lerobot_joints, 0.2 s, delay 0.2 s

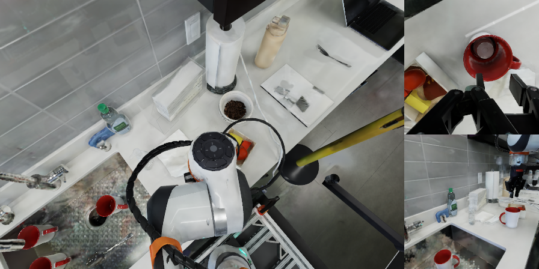R joints -31 -39 8 -166 6 128 -6, 284 -127 200, 0 -1 -100, 40 91 -1, 38. Camera 229 -60 849, 26 -21 -94, -61 -79 0
{"j1.pos": -31.2, "j2.pos": -38.9, "j3.pos": 8.1, "j4.pos": -166.0, "j5.pos": 6.2, "j6.pos": 127.5, "j7.pos": -5.9, "grip.pos": 43}

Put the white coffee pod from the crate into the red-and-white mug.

{"j1.pos": -31.0, "j2.pos": -39.8, "j3.pos": 8.0, "j4.pos": -166.3, "j5.pos": 6.3, "j6.pos": 126.5, "j7.pos": -5.7, "grip.pos": 100}
